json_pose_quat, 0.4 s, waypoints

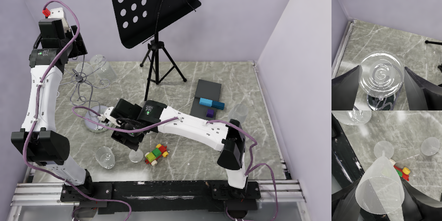R 155 111 203, 16 44 -88, 94 -35 0, 53. L 460 340 373, 87 17 -46, 22 -97 7, 69. Camera -180 5 966, 52 -3 -85, -2 -100 2
{"right": {"position": [0.155, 0.111, 0.203], "rotation": [0.140, -0.796, -0.555, -0.198], "gripper": 0.053}, "left": {"position": [0.460, 0.340, 0.373], "rotation": [0.030, -0.847, -0.112, -0.519], "gripper": 0.069}}

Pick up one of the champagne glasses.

{"right": {"rotation": [0.139, -0.796, -0.555, -0.198], "gripper": 0.034}, "left": {"position": [0.450, 0.341, 0.367], "rotation": [0.006, -0.834, -0.131, -0.536], "gripper": 0.054}}
